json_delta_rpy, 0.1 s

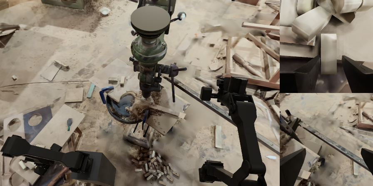R 350 -313 275, 74 0 -67, 1 -100 0, 86. L 41 615 -212, 13 35 -93, 94 -35 1, 35. Camera -109 27 979, 51 3 -86, 8 -100 1

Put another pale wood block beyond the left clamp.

{"right": {"position": {"x": 0.1, "y": 0.0, "z": 0.3}}, "left": {"rotation": {"roll": 0.1, "pitch": -0.1, "yaw": -0.1}}}
